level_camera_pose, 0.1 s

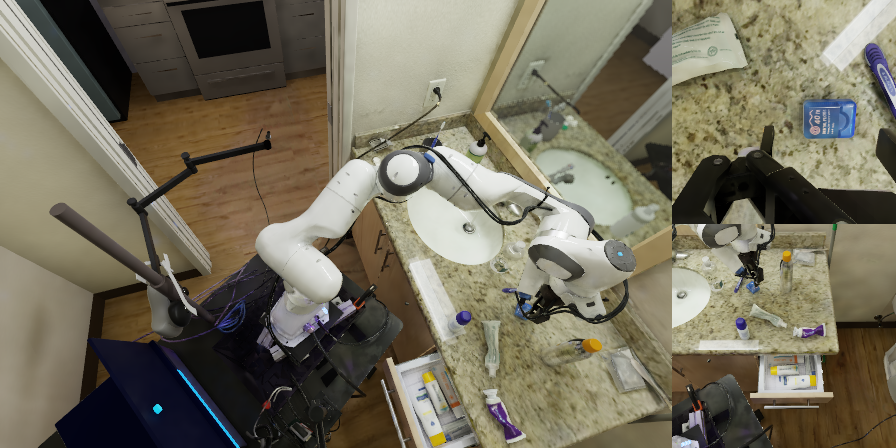R 576 912 285, -1 100 2, 55 -1 84, 75. Camera 996, 0 85 53, 100 0 0
R644728321499600502555499584075

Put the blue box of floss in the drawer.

R648728322500600500554500584076
